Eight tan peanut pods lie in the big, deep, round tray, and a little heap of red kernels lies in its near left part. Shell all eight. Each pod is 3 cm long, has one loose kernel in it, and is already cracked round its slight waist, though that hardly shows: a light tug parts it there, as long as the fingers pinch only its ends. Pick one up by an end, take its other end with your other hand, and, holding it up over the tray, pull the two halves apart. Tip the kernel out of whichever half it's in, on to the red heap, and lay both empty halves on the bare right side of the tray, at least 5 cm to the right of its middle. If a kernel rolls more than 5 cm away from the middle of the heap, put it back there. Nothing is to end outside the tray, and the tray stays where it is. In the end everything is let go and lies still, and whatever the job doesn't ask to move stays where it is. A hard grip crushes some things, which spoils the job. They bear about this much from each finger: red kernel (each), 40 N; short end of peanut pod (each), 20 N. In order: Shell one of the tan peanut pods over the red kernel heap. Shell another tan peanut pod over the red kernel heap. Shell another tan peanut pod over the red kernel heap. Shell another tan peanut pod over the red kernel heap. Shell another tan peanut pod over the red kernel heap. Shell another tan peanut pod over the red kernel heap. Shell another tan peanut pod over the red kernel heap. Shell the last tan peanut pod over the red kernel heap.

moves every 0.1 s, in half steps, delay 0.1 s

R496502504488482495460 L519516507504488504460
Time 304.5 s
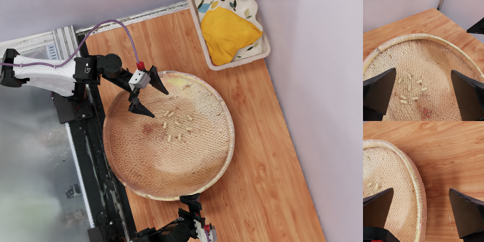C581 R521825222578549539521538410088 L484797305587513453456481412088

R491504508474464489460 L536530513509478510460
R492504509463450482460 L561562502514472522460
R497500511457444479487 L574580493518472529477
R501494507456444478491 L583594482522470534482
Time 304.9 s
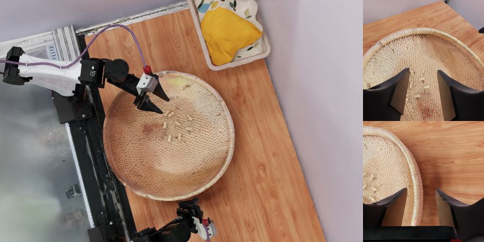C581 R519827223574551544535528410041 L489805304589523460464480409040

R507482507456442475500 L588596481525470534493
R508472506458440473500 L582602483528468534500
R508472506459440472500 L576608486526468536500
R505478506458440473500 L563616489526468536500
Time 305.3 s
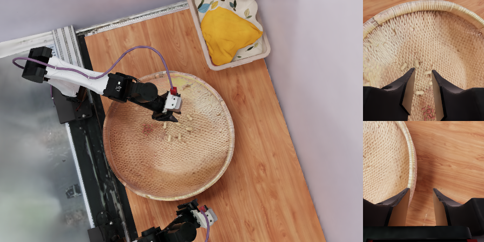C581 R519828224565555552559507419037 L500826298584548474477486404027

R502482506458440473500 L554618489523468535500
R502482506456440475500 L547606487520474528500
R502482506458438473500 L545592484517478522500
R504480507459438475500 L535566488511484512500
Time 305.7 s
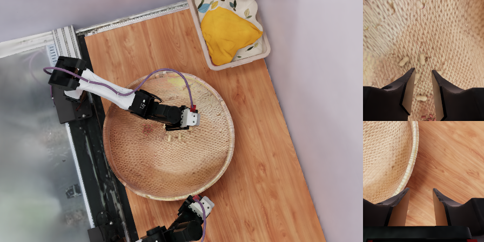C581 R519827225556561557578486439037 L507849295573568491490497401027

R501482510459438475500 L529548490505488503500
R502480511462444478500 L516530497501490499500
R503478513466448480500 L514520498500492497500
R502478517474456483500 L513508497499494493500
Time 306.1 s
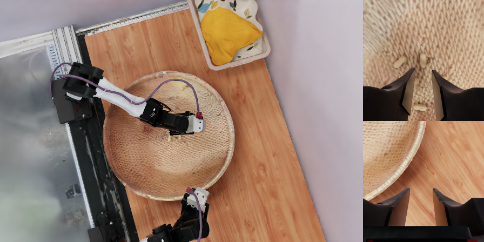C581 R520826225547567558588469464037 L508860295567574498494502400027

R503478519482464486500 L512504495498496494500
R499482517489474491500 L510498494498498494500
R498482513495482494500 L512496495498498494500
R498484513499488496500 L512494495498498494500
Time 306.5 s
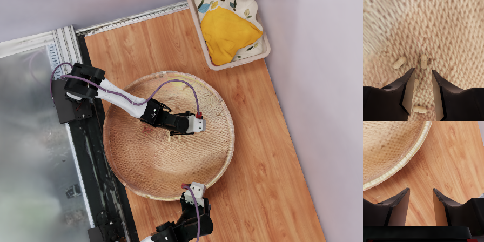C581 R521825226543570557590461480037 L508862295567574498495502400027

R498484513500490497500 L512494495498498494500
R498482513502492496500 L509496495
R499482514503492497500 L507498496
R499484511503494497500 L503500497
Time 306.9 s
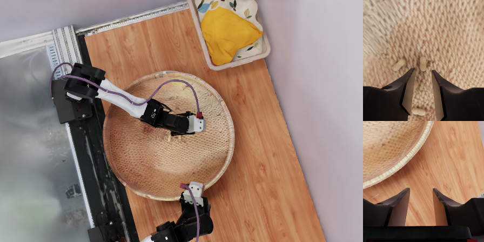C581 R521824226542571557590460483037 L510861295569573498496501400027

R501490507
R500498503
hold
hold
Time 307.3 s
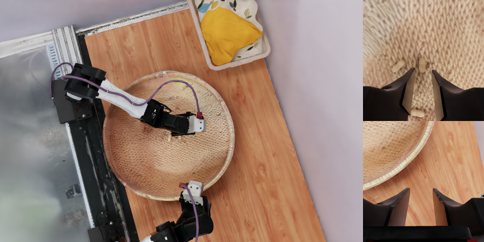C581 R521823227541569559590460485037 L510861294569572498496501400027

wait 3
L503510500501496499500
L507520502500492497500
L505532503500492497500
L500540506500492500500
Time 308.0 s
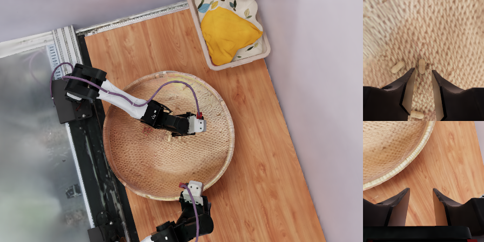C581 R521823227541570559590460485037 L510862294570572499498501400027

L497536505
L498530504500496500500
L501520501
L503516500
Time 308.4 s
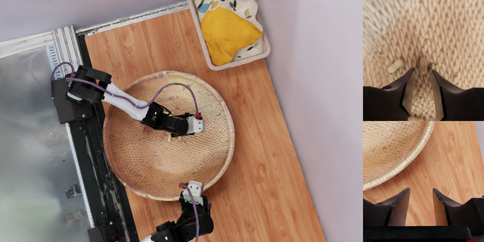C581 R521823227541570559590460485037 L509868295569573502500502400027

L503508500
L503504500
hold
hold
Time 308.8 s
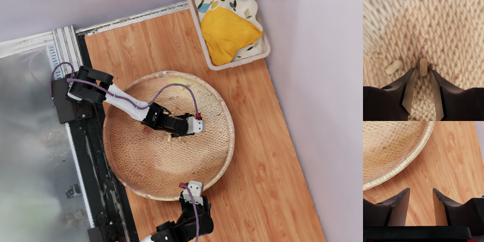C581 R521823227541570559590460485037 L509870295569572502501502400027

hold
hold
hold
L500502500501500501482
L500502500500500500482
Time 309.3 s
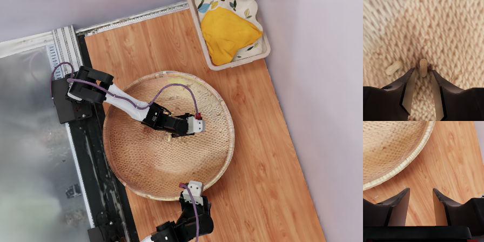C581 R521823227541570559590460485037 L510870295569572502501502400025

L500500500500500500488
hold
hold
hold
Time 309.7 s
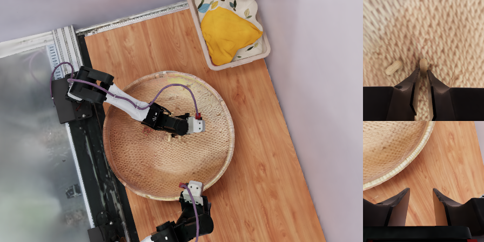C581 R521823227541570559590460485037 L510870295569572502501502400012

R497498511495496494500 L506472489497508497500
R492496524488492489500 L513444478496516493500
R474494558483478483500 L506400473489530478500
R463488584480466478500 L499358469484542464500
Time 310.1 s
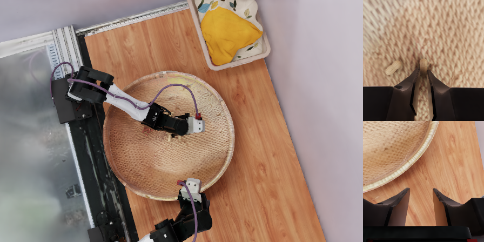C581 R519823230539570559590458489037 L510870295569572500499501400012

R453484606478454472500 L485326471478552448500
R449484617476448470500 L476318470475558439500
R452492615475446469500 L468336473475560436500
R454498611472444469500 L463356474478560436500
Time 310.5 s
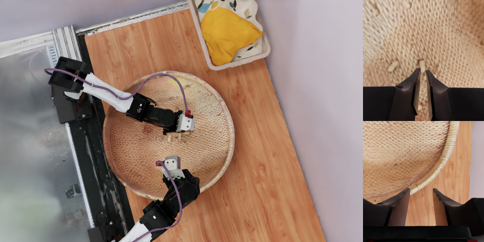C581 R509821249531572562584448518037 L505850291580556479479493403010

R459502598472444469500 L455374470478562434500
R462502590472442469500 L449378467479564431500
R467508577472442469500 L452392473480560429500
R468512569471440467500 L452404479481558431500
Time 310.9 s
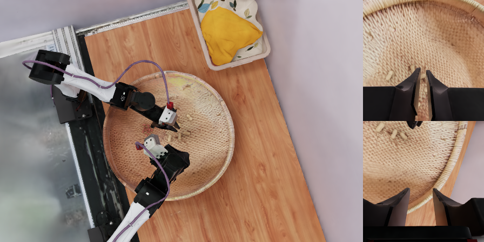C581 R501821267521575563566441548037 L498838290583532454454490412010

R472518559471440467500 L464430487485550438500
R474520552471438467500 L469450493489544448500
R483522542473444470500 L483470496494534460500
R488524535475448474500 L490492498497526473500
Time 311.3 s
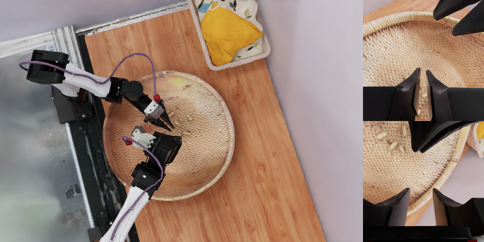C581 R496823279513579559539441571037 L493833289577510437437493422010

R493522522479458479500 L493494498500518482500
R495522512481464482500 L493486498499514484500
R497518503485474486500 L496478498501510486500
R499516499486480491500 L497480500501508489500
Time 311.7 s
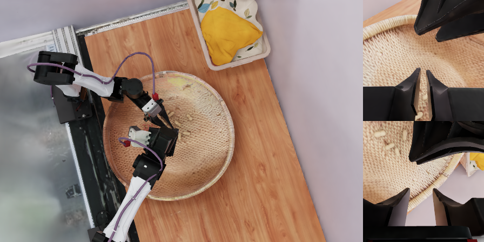C581 R494825284509583555517444581036 L492834289573505432432496427010

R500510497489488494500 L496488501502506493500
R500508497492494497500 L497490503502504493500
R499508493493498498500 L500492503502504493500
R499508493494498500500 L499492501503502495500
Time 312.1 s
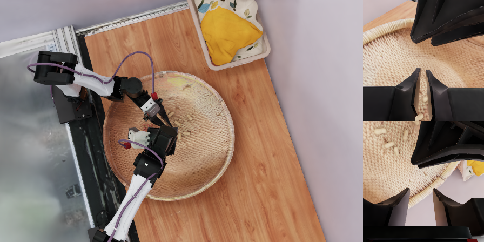C581 R494826284508584554510446583036 L492833289572503430430497428010

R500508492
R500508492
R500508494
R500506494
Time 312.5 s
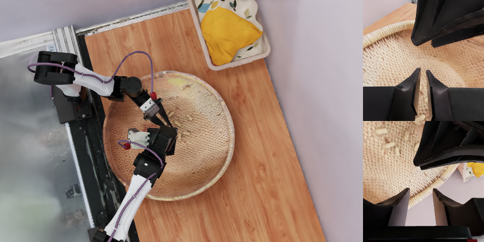C581 R494826284508584553509446584036 L492832289571502429429500429010

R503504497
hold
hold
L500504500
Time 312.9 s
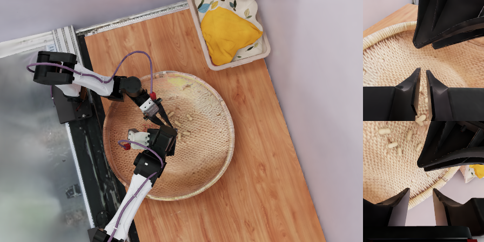C581 R494827283508585552509448585036 L492832289571501429429500429010

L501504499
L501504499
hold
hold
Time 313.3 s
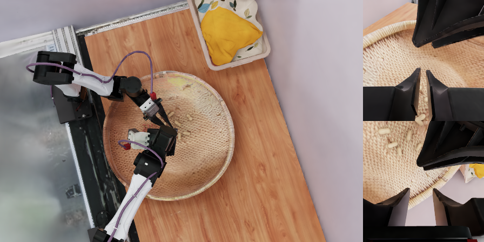C581 R494827284508585552509448585036 L492832289571502429429500429010

hold
L501546516513496523517
L500590530527492545517
L506598543538488555513
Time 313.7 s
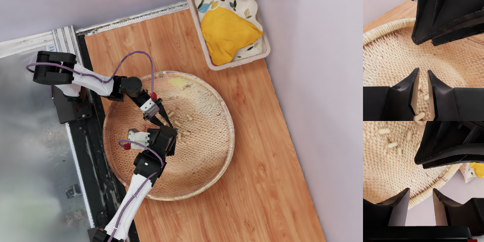C581 R494827284508585552509448585036 L492835290571507430430498429020

L515582550542484553500
L517572555545482551500
L514572552545482551500
L510578545545484551500
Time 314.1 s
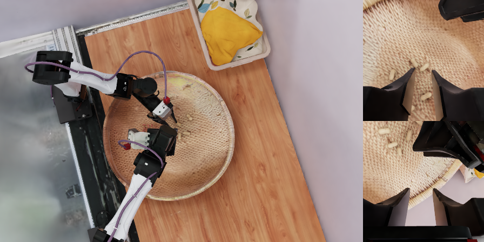C581 R494827284508585552509448585036 L495844295571535439436497423027

L507588534545486554500
L504584523538490549500
L504570510533494540500
L508552503524496527500
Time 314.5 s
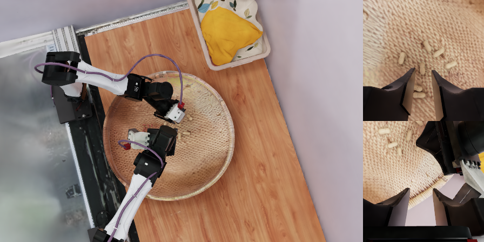C581 R494827284508585552509448585036 L498853300564561453442499418027

L513540499517498517500
L504538499511500512500
L500538500507500507500
L499528499504500504500
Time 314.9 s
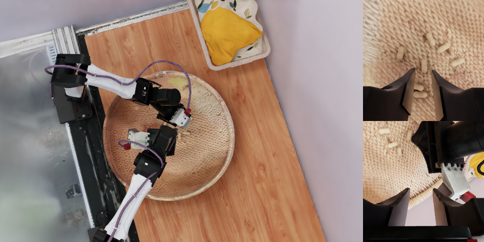C581 R494827284508585552509448585036 L499860301558571460443500417027

L500518497
L500514494
L500512494
L499512493
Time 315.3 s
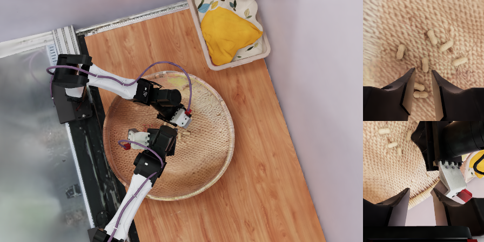C581 R494827284508585552509448585036 L499861301558572461444500417027

L499512493
L500510494
L500508497
hold
